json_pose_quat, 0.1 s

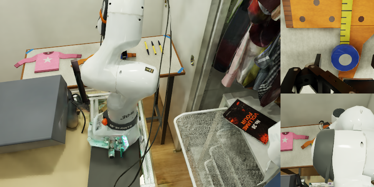R 552 16 -16, 0 0 -100, 99 17 0, 88. Camera -564 -47 932, 65 -2 -76, -3 -100 0
{"arm": {"position": [0.552, 0.016, -0.016], "rotation": [0.001, -0.644, -0.765, 0.000], "gripper": 0.088}}

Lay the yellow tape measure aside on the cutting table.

{"arm": {"rotation": [0.001, -0.644, -0.765, 0.001]}}
